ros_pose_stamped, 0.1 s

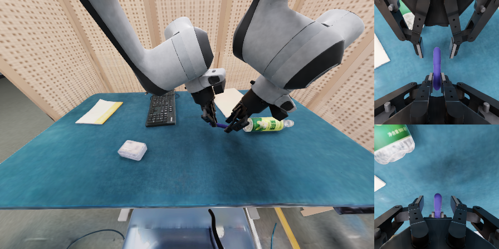R 463 -133 68, 11 41 -91, -97 25 0, 51. L 476 -74 70, -11 -41 -90, -97 24 1, 13. Camera 124 -1 371, 73 8 -67, 8 -100 -2
right_pose: {position: {x: 0.4629, y: -0.1330, z: 0.0684}, orientation: {x: -0.600, y: 0.771, z: 0.131, w: 0.171}}
right_gripper: {position: 0.0509}
left_pose: {position: {x: 0.4762, y: -0.0741, z: 0.0695}, orientation: {x: 0.603, y: -0.767, z: 0.132, w: 0.173}}
left_gripper: {position: 0.0134}

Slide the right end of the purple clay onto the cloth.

right_pose: {position: {x: 0.4607, y: -0.1331, z: 0.0683}, orientation: {x: -0.601, y: 0.770, z: 0.133, w: 0.170}}
right_gripper: {position: 0.0510}
left_pose: {position: {x: 0.4765, y: -0.0740, z: 0.0696}, orientation: {x: 0.604, y: -0.767, z: 0.133, w: 0.173}}
left_gripper: {position: 0.0003}
